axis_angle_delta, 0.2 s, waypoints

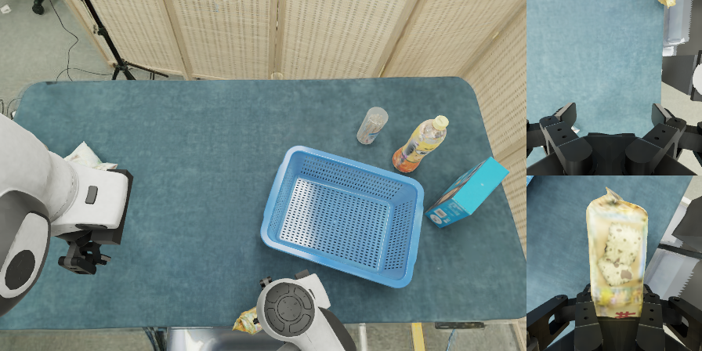R 229 -35 49, 0 0 -100, -89 -46 0, 40. L 329 258 317, 0 -1 -100, -100 -3 0, 85. Camera 225 7 860, 38 1 -93, 7 -100 2

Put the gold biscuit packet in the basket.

right position: -0.2 0.0 3.4; rotation: -0.64 -0.56 0.52 0.1; gripper: 3.9
